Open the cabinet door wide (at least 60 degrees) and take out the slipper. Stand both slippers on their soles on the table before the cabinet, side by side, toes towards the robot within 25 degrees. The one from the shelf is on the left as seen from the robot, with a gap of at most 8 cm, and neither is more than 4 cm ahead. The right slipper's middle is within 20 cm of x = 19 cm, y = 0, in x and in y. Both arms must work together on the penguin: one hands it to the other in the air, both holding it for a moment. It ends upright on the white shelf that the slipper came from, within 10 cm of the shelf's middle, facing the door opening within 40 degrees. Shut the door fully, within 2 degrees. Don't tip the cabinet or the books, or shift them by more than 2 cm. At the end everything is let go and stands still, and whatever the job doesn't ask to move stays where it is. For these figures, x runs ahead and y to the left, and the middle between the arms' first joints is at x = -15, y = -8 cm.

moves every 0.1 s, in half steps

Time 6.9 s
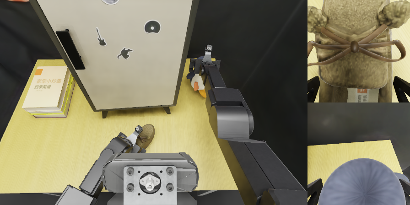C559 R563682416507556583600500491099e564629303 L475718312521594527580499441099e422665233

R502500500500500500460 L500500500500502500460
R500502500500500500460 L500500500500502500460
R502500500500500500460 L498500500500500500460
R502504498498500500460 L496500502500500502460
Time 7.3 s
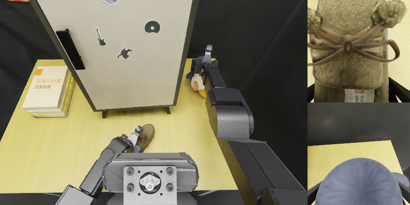C559 R563682416507555583600500491081e564629303 L476718311522594527580499440076e422665233

R502502500500500500460 L496500502500500502460
R502500500500500500460 L496500502502500500460
R502504498
hold
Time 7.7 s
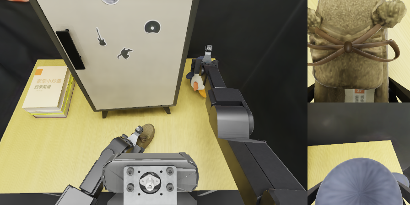C559 R563682416507555583600500491081e564630302 L476718312522594527580499440076e421665234

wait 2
R503484492 L498472500
R508468483 L498448500500502500490
R513450472506496499490 L501450508506520497490
R521426473508494499490 L501464512509534493490
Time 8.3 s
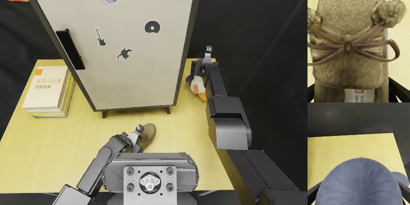C559 R562681409504561579600500495081e565637296 L476712311524594525574499432076e419664235

R524422481514488498490 L486484516508536497490
R514434484514480498490 L491492509506536497490
R510452481508478497490 L498500502502538498490
R507466477505478495490 L498504498500538500490
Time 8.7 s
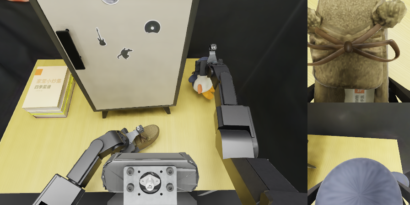C559 R562674405491559580599500511081e571643288 L475710313533592522552502415076e410659243

R504478469505478495490 L494504503502536500490
R502478468506476497490 L496502502502536498490
R502474466504476498490 L496502498500536500490
R506470465504478496490 L498502498498536500490
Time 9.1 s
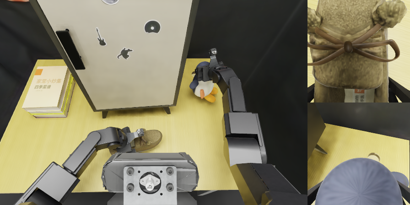C559 R560674397477561576596500529081e577645283 L474711313538592513526503404076e405655252

R504468463505478495490 L500502498498536500490
R499470460506476497490 L500502500500536500490
R499472454506476497490 L498502498500538500490
R500472452504478496490 L494504497500538504490
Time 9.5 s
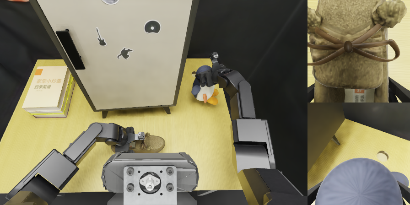C559 R558671387464562570589499546081e583646277 L476711312541591502498503400076e403650262

R498470450504476496490 L494502501500536504490
R496468450506476497490 L498500498500536502490
R498466446506476497490 L498500498500536504490
R495468440506476497490 L500500496500538504490
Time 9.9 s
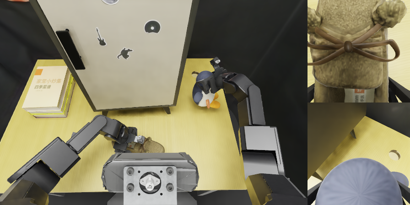C559 R555668376452562562579499562081e589647271 L476711312539592492471504404076e403645272

R493468438506476497490 L502498496500538502490
R491466437504476498490 L504496496500538502490
R491464437506476497490 L504496496500538504490
R486464435506476497490 L505496493500538504490
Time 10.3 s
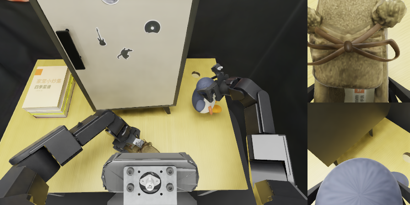C559 R553665364443562553568500574081e593647265 L476711311535592483449503414076e405640281

R493474459506486497490 L506498497500522502490e505462546
R489474459506484497490 L509496493500522502490e510460547
R483468444504478500490 L503498490500532502490
R491474457506484497490 L496500496502524504490
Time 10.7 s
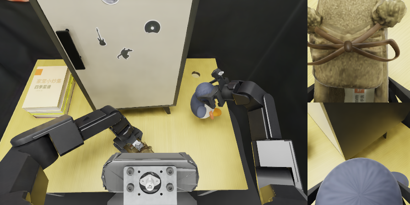C559 R549661353435562544556500583081e597646261 L476711310528593477432503427076e407631292

R489478455504486498490 L507494495500524502490
R477472442504480500490 L511496491500534502490
R483476456506484499490 L513492494502526500490
R483476456504484500490 L522490495502528498490
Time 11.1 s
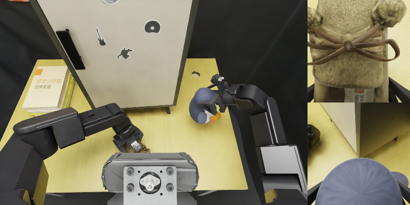C559 R546658344431562537547500588081e601645257 L475711311523594473420502439076e410625298

R473470443502478502490 L517494488500536500490e535464542
R481478456504484498490 L515494492500526502490
R479480456504484500490 L516492498502526502490
R469472443504478502490 L513498490500534500490
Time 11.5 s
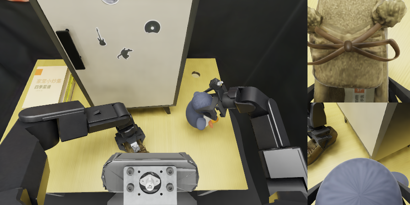C559 R541655335426561528536501593081e604644255 L476711310517594470410501456076e415619304

R477476454504482500490 L513494492500526500490
R475480457504482502490 L515494494500526500490
R464474448504478504490 L513498490498534500490
R471478457504484502490 L513496492500526502490
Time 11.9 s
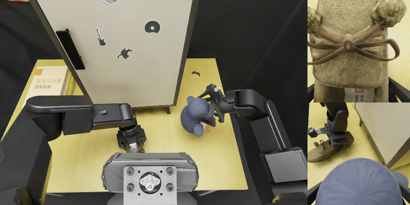C559 R535651327422559519524501597081e606642255 L476710310510594467404501474076e421614309

R471480461504484502490 L514498498500524500490
R471480461502482504490 L507502495498528500490
R469480459502482504490 L506502499500526502490
R481484476504490502490 L510500501502514500490
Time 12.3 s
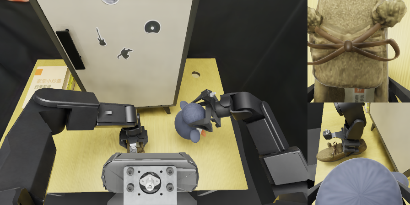C559 R530650320419557510514502599081e606642255 L477710310505594466401501490076e426611312

R486484484504492502490 L506514499500508502490
R484484484504492502490 L504524498498506500490
R482482482504490502490 L506526497498506500490
R484480484504490502490e507488509 L505524491498506502490
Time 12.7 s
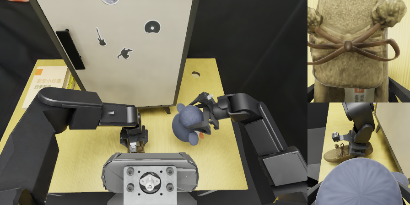C559 R527650317418557506509503600081e606641255 L477713313503594467400501494076e429611313

R485480490504492504490 L505524489
R489478491506494501490 L508524485498506500490
R489478491506494503490 L506526481496506498490
R487478489504492504490 L506526479496504500490
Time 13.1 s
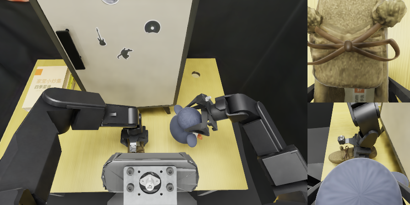C559 R525649315418556503506503600081e606641256 L477715313502594467400501496076e431612313

R489480493504494502490 L506522481
R494482499506496501490 L508514481e503522490
R496482500506498501490 L508510481e499520490
R498484500 L511510477494500497490
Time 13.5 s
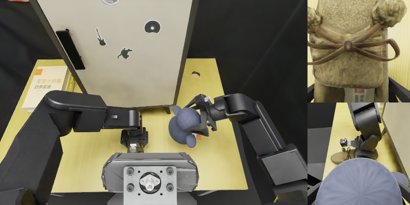C559 R524649315417556502504502600081e606641257 L477717313500594467400499498076e432614312

R498484500 L508508481
R498484500 L504508485
R498488502 L502506486
R500492502 L503504490
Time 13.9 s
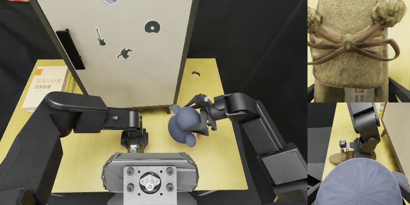C559 R524647315417556502503501600081e606640257 L477718312500594466400500498076e432615312

L503502494
L503502494
L501502494
L504502496
L502502496
L502502496
L502502496
L502502496
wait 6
L500502498500500500525
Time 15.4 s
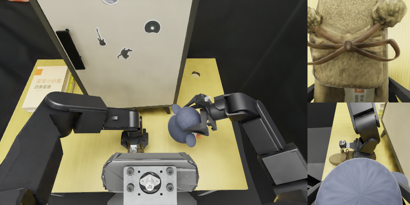C559 R524647315417556502503500600081e606640257 L477718311501594466400500498076e432615311

L502502498500500500525
L500502498500500500522
L499492512
L498490518
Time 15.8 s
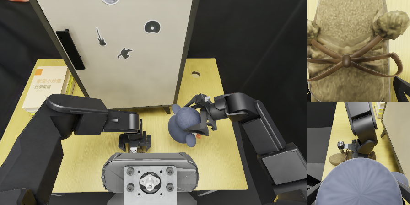C559 R524647315417556502503500600081e606640257 L477719309501593464400500498098e432616311

L500492514
L500492514
L500470518498500500500
L499450522494500501500
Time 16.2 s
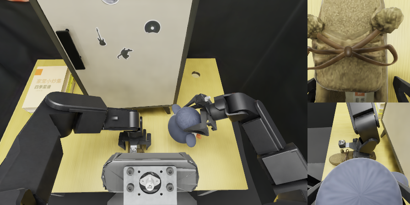C559 R524647315417556502503500600081e606640257 L478716311501593463400500499098e432614312

L500432532494500499500
L498424530492498499500
L496414515488490497500
L492408499481480496500
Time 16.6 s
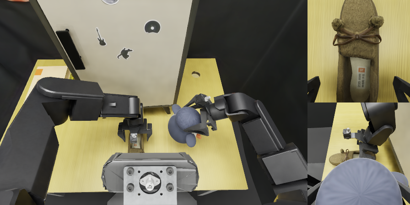C559 R524647315417556502503500600081e606640257 L479700315503590456400500495098e430604315

L492422485481472492500
L499440478483468490500
L503452471480468488500
L505458473482466488500
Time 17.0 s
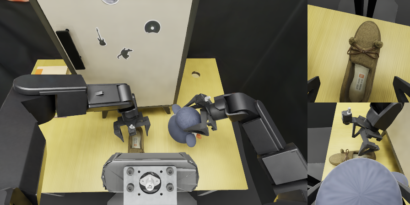C559 R524647315417556502503500600081e606640257 L479686312519583448404504472098e419600313

L507468471480466488500
L504472469478468486500
L505472477480466486500
L506468483484464484500
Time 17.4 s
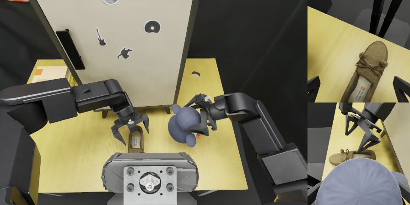C559 R524647315417556502503500600081e606640257 L482678309539574445414508449098e409605308

L506470485484464484500
L507470487482466484500
L509470493482466484500
L508470497484466484500e460518464
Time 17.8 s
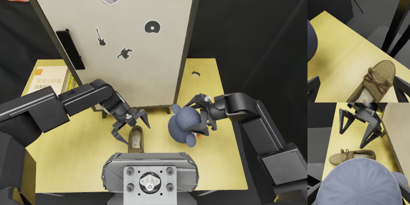C559 R524647315417556502503500600081e606640257 L486670308561562450430511429098e400611300

L506472501484466484500e460508468
L498476504486468488500
L506474501484466486500
L508472501484466484500
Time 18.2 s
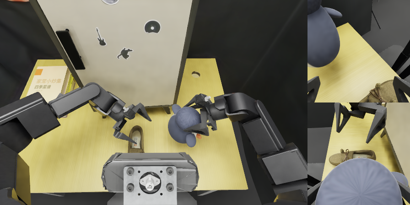C559 R524647315417556502503500600081e606640257 L490662310578549461451510414098e394613295

L506470503486468484500
L508468503486468484500
L513468505486470484500
L514466502486470484500
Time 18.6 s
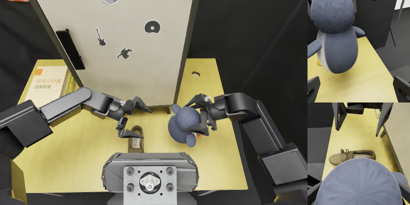C559 R524647315417556502503500600081e606640257 L494654314591536478474507404098e389615289

L519466504488470483500
L520462502488470481500
L526478495488480487500
L523494487493494493500
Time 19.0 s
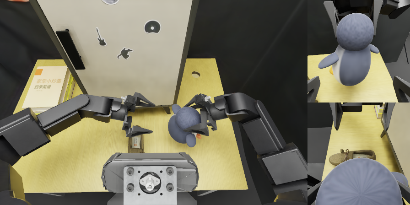C559 R524647315417556502503500600081e606640257 L499648316596526493492503400098e387618286

L521502491493496495500
L525502493496496496500
L521502489496496496500
L517500490495498495500
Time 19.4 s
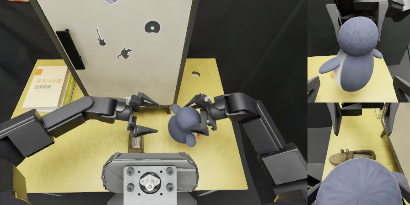C559 R524647315417556502503500600081e606640257 L503647316597525496495503400098e389620286

L515502490493498495500
L517502494494496497500
L515502492496498496500
L509502489
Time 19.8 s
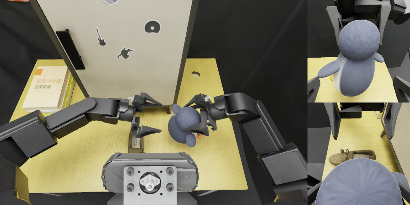C559 R524647315417556502503500600081e606640257 L505647316597523497496502400098e391622286

L503504492
L501504494
L501504494
L501504494
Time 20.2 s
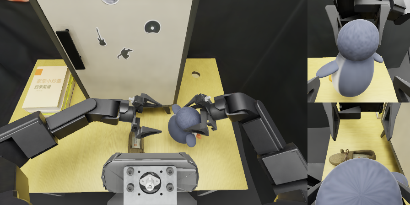C559 R524647315417556502503500600081e606640257 L505648316597523497496501400098e391622286

L502502496
hold
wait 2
L524504497
L546510497
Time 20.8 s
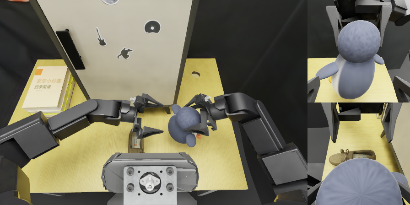C559 R524647315417556502503500600081e606640257 L508647316598522497497500400098e393624287

L566516492
L564522496
L552530500
L528526499
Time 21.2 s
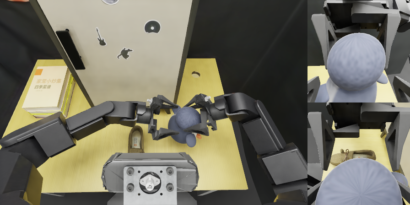C559 R524647315417556502503500600081e606640257 L520647315598519496496500400098e402629290

L520524502
L521524504501498506500
L526522501
L524520497
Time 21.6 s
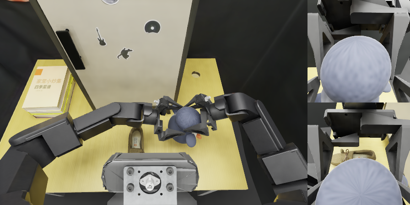C559 R524647315417556502503500600081e606640257 L526649314598519496496500400098e406631292

L514522502
L510522503
L510520501
L512520501e516514496
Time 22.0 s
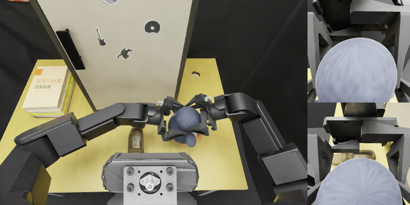C559 R524647315417556502503500600081e606640257 L529650314598520496497500400099e409632292

L514520500e516514498
L508516503
L501510506
L497510506
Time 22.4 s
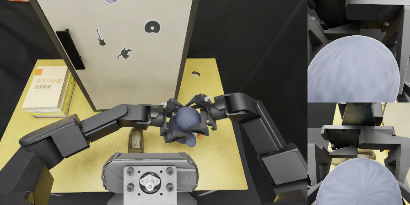C559 R524647315417556502503500600081e606640257 L531651314598520496496499400099e411634292

L497510506
L497510506
L497510506
L498508504
L498506502
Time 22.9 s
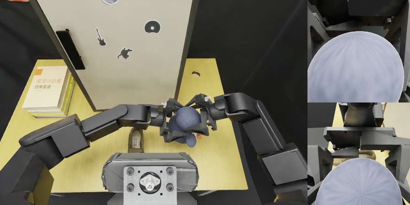C559 R524647315417556502503500600081e606640257 L530652314598521497497499400099e411634292

hold
hold
hold
L500500502500500500460
L500500500500500500460
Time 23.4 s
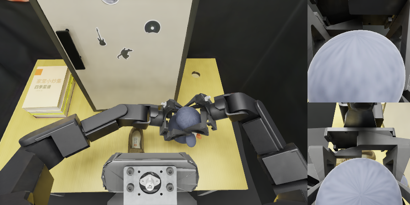C559 R524647315417556503503500600081e606640257 L530652315598521497497500400089e411634292

L500498500500500500460
L500498500500500500460
L500498500500500500460
hold
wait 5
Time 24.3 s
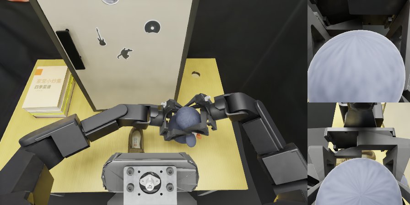C559 R524647315417556503503500600081e606640257 L530652315598521497497500400089e411634292

L500500500500500500514
L500500500500500500508
L500500500500500500507
hold
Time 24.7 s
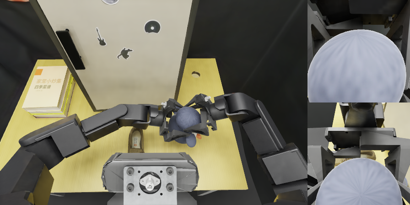C559 R524647315417556502503500600081e606640257 L530652315598522497497500400095e411634292

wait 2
L500506500
L500512500
L500514500
L500512500
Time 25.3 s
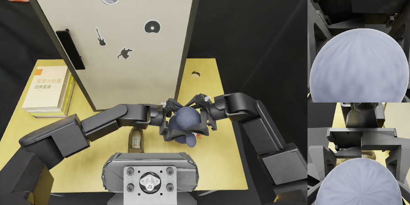C559 R524647315417556502503500600081e606640257 L530653315598521497497500400095e411634292

L500510498
L502508496
L502508498
L502506498
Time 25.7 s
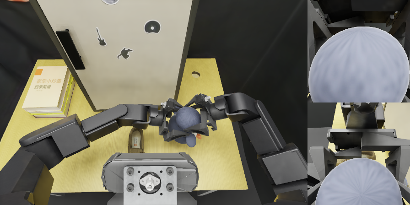C559 R524647315417556502503500600081e606640257 L530653315598522497497500400095e411634292

L502506498
L500504496
L500504496
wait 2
L500502498500500500460
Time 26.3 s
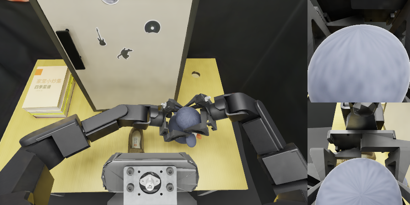C559 R524647315417556502503500600081e606640257 L530654315598521498498500400089e411634292

L500502498500500500460
L500500496498502500460
L500500496498502500460
L500502496500500500460
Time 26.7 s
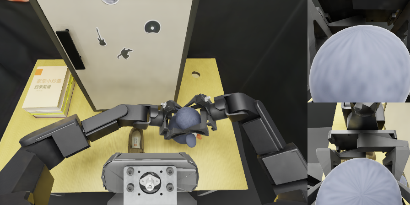C559 R524647315417556502503500600081e606640257 L530654316598521498498501400081e411634292

L500502496500500500460
hold
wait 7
R500498502500500500520
R500498502500500500520
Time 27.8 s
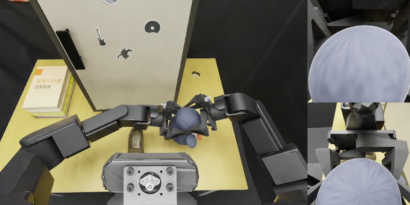C559 R524647315417556502503500600090e606640257 L530655315598522497498500400079e411634291

R500498500500500500517
L499490510502500500460
L499486512502500500460
L499490512504500500460
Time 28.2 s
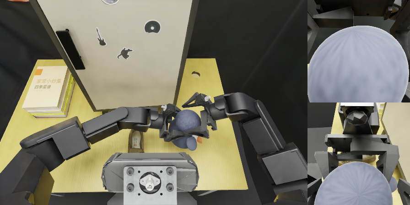C559 R524647315417556502503500600099e607640257 L530656313597522497497499400076e411635291

L499488512
R518490498 L499490510
R536480498 L499492508
R552474500 L501496506
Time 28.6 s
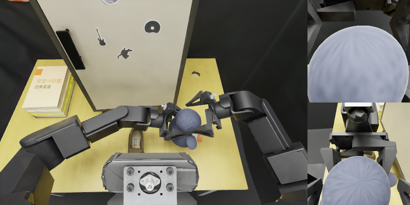C559 R528643315417555502503501600099e610637257 L530655314597522497497500400076e411634291

R552470498 L501496506
R550464498500502496500 L476492505
R548454498499504494500 L452488504
R536464500501502494500 L450492504
